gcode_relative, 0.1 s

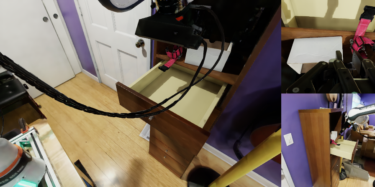R 639 -248 109, 56 4 -83, -12 99 -3, 26. Camera 225 -475 318, 49 53 -70, 71 -70 -3

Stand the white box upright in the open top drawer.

G91 G1 X7.0 Y1.0 Z1.6 A0.0 B-0.3 C0.7 S26.0
